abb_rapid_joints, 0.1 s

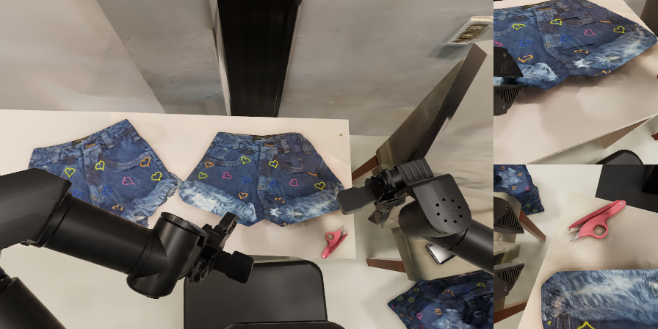R joints -33 -74 51 -134 22 43 99, 303 -315 63, -18 -12 -98, 95 24 -21, 39. L joints 53 151 39 -152 74 44 31, 286 63 80, 45 -32 -83, -77 33 -54, 9. Camera 215 27 913, 26 -1 -97, -4 -100 0
T_ROB_R: MoveAbsJ [-33.4,-74.2,51.3,-133.6,21.6,43.3,99.0], vmax, fine, tool0;
T_ROB_R: g_MoveTo 39.1;
T_ROB_L: MoveAbsJ [53.3,151.0,39.1,-152.4,73.5,44.0,31.5], vmax, fine, tool0;
T_ROB_L: g_MoveTo 9.4;

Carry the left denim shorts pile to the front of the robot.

T_ROB_R: g_MoveTo 39.9;
T_ROB_L: MoveAbsJ [57.0,151.9,36.3,-151.3,71.7,44.1,31.9], vmax, fine, tool0;
T_ROB_L: g_MoveTo 0.0;
